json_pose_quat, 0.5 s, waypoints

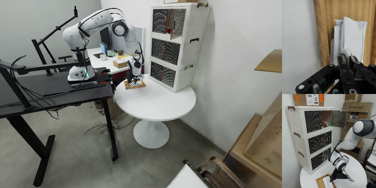R 490 113 45, 8 48 -88, 14 86 48, 9. Camera 124 -1101 755, 28 78 -56, 94 -34 0
{"arm": {"position": [0.490, 0.113, 0.045], "rotation": [0.019, 0.079, 0.965, 0.249], "gripper": 0.009}}

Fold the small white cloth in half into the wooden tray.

{"arm": {"rotation": [0.020, 0.079, 0.965, 0.249], "gripper": 0.024}}
